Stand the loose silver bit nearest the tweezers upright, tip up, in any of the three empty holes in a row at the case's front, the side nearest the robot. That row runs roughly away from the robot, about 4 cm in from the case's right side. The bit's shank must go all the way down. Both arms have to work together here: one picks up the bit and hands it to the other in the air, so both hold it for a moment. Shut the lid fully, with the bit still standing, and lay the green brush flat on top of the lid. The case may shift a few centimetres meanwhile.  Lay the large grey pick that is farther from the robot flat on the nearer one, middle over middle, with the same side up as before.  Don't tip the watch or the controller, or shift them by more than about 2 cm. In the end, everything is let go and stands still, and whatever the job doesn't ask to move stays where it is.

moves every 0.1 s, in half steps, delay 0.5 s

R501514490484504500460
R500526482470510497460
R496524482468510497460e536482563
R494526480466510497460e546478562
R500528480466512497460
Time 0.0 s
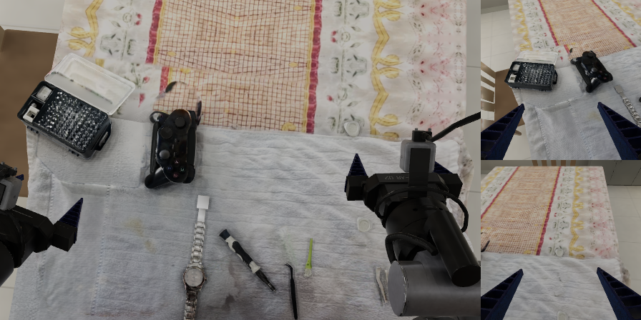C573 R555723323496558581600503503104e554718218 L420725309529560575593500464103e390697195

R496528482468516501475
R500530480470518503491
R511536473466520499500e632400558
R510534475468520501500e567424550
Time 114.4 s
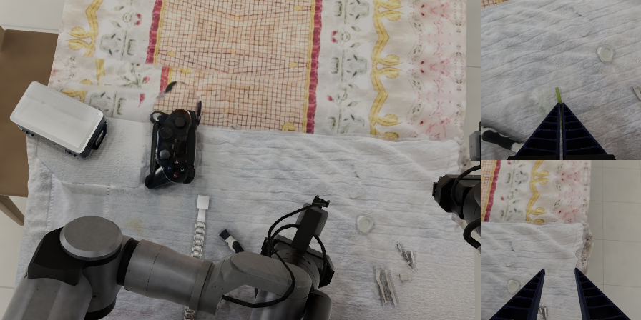C573 R587741317500584554600500499043e611653227 L524763292525585547592495460005e444695273

L477492510500496500500
L477492508500496500500
L475492510500494500500
L475492510
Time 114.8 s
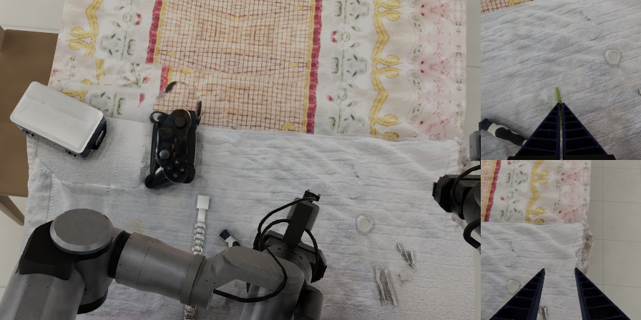C573 R587741317500584554600500499043e611653227 L520761294524585548593495463005e441693275

L477492510498496500500
L475492510
L477494510500496500500
L477494508500494500500
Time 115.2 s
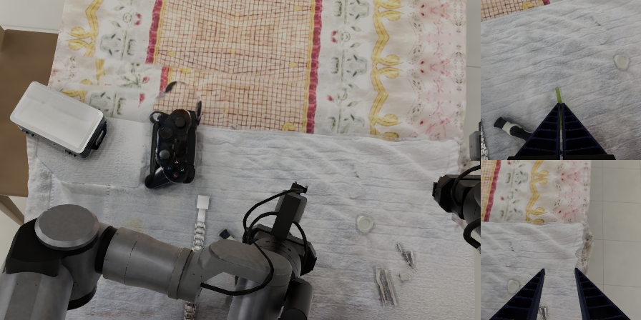C573 R587741317500584554600500499043e611653227 L515759297522584549594495465005e437692277

L477494510
L475492512498496500500
L475494510498496500500
L475494510500496500500
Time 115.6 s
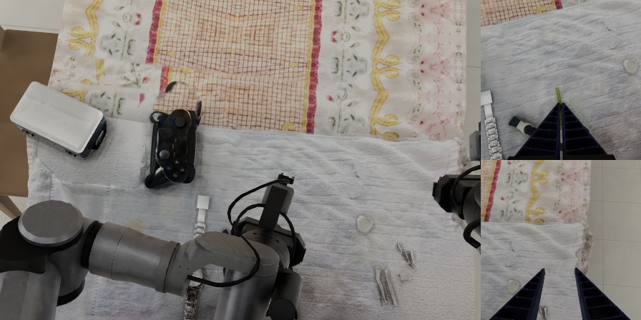C573 R587741317500584554600500499043e611653227 L510757300521585549595495468005e433691278

L477494508498496500500
L477494508498494500500
L475494510
L473496511500494500500
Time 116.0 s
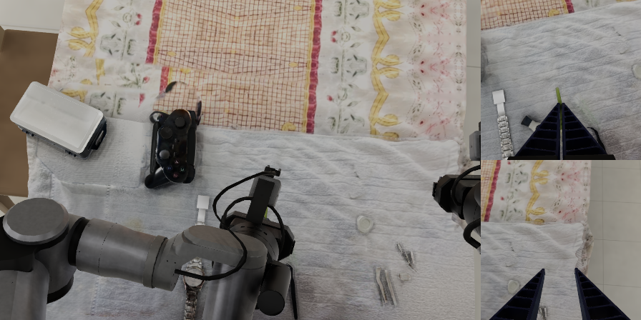C573 R587741317500584554600500499043e611653227 L505755302519585550596495471005e429690278

L475496510
L475496510498496500500
L475496510498494500500
L483498508
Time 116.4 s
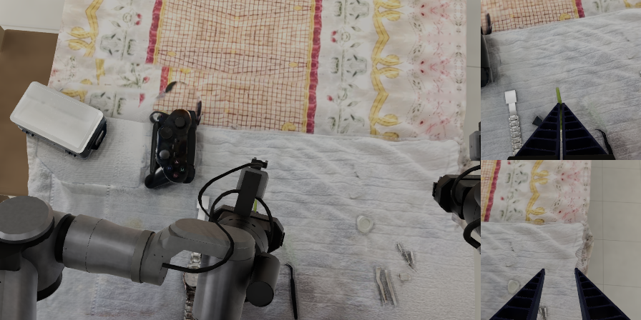C573 R587741317500584554600500499043e611653227 L500754305518585550597495475005e425688278

L480500506500496500500
L477498508500494500500
L475498512500494500500
L475498512498494500500
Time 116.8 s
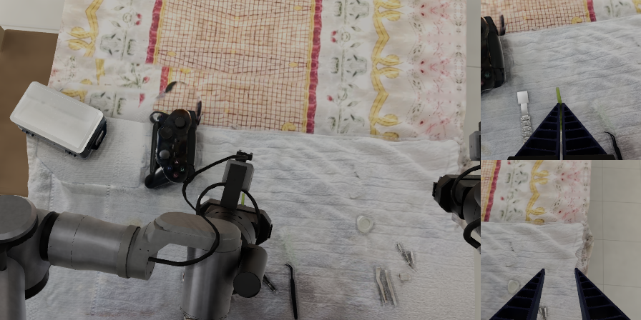C573 R587741317500584554600500499043e611653227 L495753308516585551597495478005e420687278

L473498511498494500500
L475498510500494500500
L475500510500494500500
L484500506
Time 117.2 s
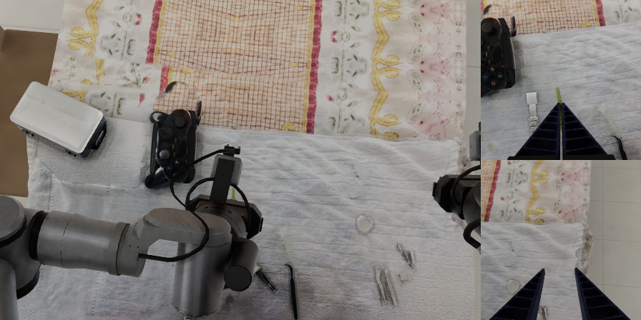C573 R587741317500584554600500499043e611653227 L491752310514584552598495482005e417686278

L482500506498496500500
L479500508498494500500
L473500513500494500500
L475500510498494500500
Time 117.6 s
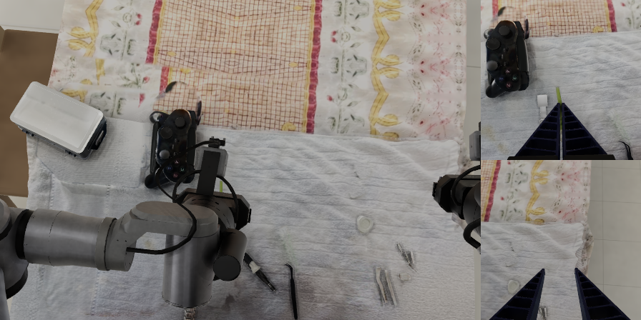C573 R587741317500584554600500499043e611653227 L486751313512584552599495486005e414685278

L473500511498494500500
L473500513500494500500
L473500511500492500500
L484500506
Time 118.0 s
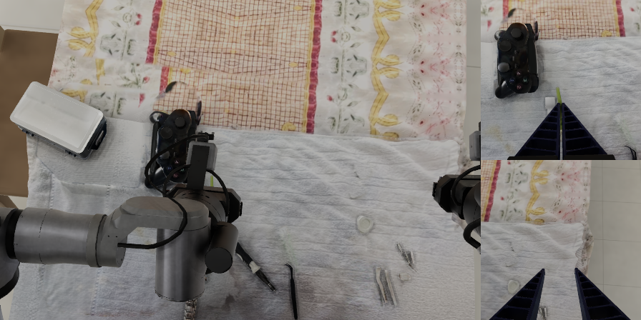C573 R587741317500584554600500499043e611653227 L481751315510584553599495490005e411684277

L484500506498496500500
L477502508498496500500
L473500513500494500500
L471502513498492500500
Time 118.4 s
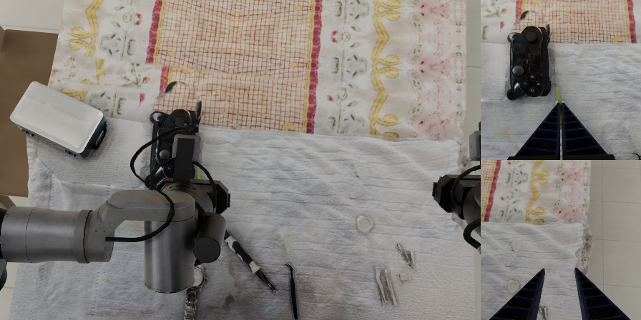C573 R587741317500584554600500499043e611653227 L476750318507584553600495494005e407682276

L473500513498494500500
L471500513500494502500
L473502511500492500500
L483502508
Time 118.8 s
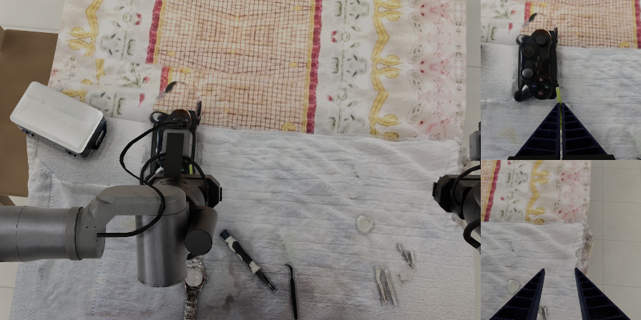C573 R587741317500584554600500499043e611653227 L472750320506584553600495497005e405681276

L481502508498496500500
L477502510498494500500
L469502515500492502500e487504489
L471502513500494500500e487506489
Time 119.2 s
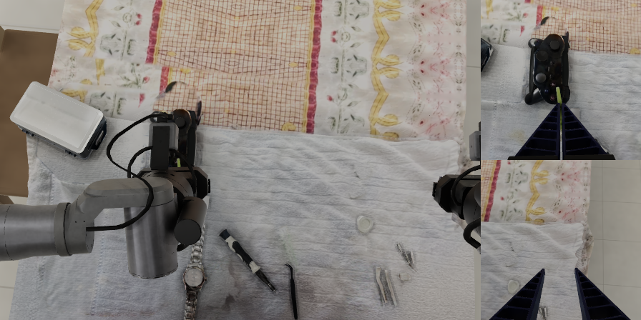C573 R587741317500584554600500499043e611653227 L467749322503584553600495502005e402680275

L471502513498494500500
L471500513498492500500
L473500513500492500500
L481502508
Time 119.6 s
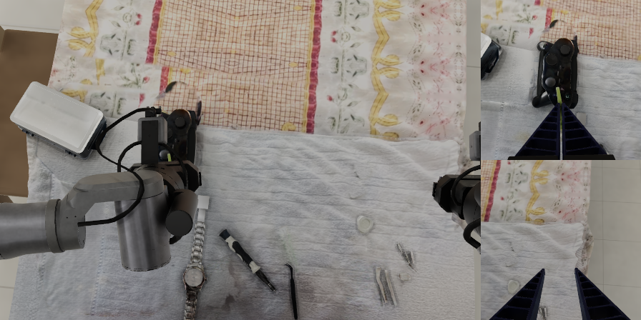C573 R587741317500584554600500499043e611653227 L463749325501585553600495505005e400679274

L480504506498496500500
L477502510498494500500
L471502513500494500500
L471502513500494500500
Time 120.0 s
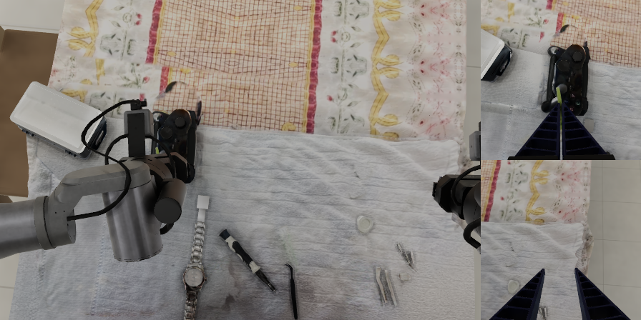C573 R587741317500584554600500499043e611653227 L458749328499585553599495510005e397678272

L471504511498494502500
L473504513498494500500
L475502512500494500500
L473502511500492500500
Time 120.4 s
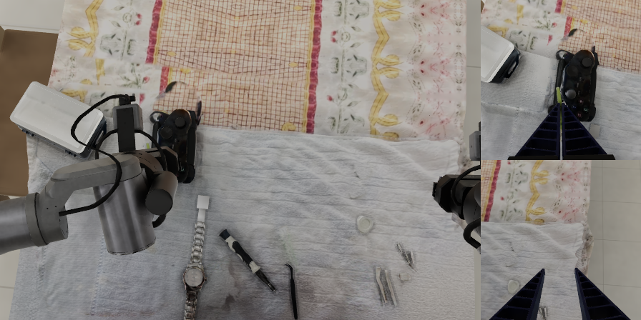C573 R587741317500584554600500499043e611653227 L454748330497585553599495513005e395677272

L473504513500494500500
L469504513498494500500
L471504511498494500500e493506491
L471504513500492500500e495508490
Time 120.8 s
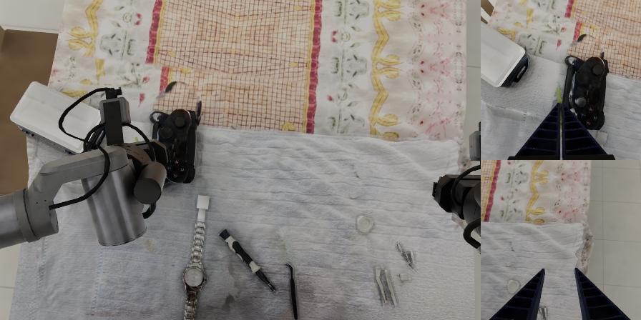C573 R587741317500584554600500499043e611653227 L448749332495585553598495517005e393676271

L471506511500492500500
L479504510
L477504510498496500500
L475504510498494500500
